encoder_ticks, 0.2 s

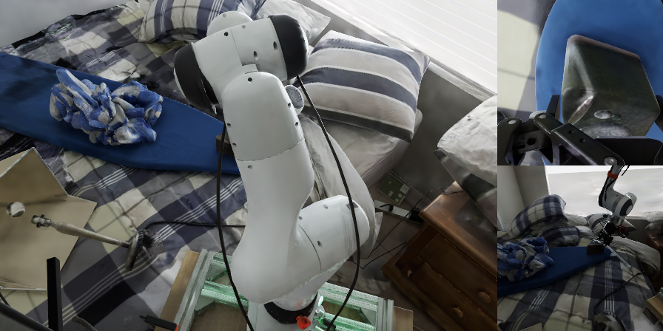R joints 46 36 -22 -126 96 148 -138, 491 253 102, 12 47 -88, -98 18 -4, 87. Camera -264 14 1067, 56 17 -81, 27 -96 -1
2575,2457,1802,620,3138,3731,473,87

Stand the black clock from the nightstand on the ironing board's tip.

2582,2408,1778,582,3103,3725,491,87
